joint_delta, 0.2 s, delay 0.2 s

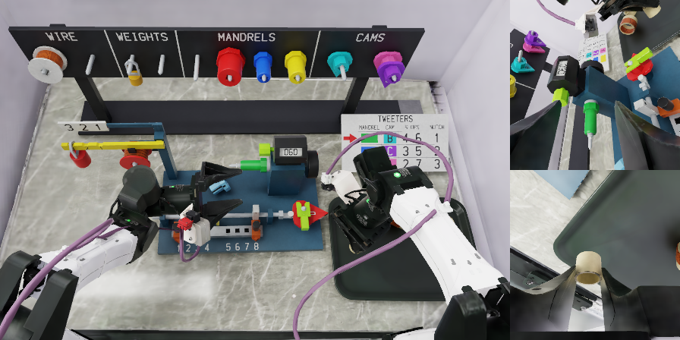R joints 11 87 66 -65 -9 -28, 235 -247 108, 2 17 -98, 65 -75 -12, 30. L joints -23 93 41 51 64 53, 317 15 203, 4 -100 -2, -62 -1 -78, 66. Camera -24 5 951, 46 -3 -89, -2 -100 3

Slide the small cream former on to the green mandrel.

R520437561598207740470 L508383519386589253501
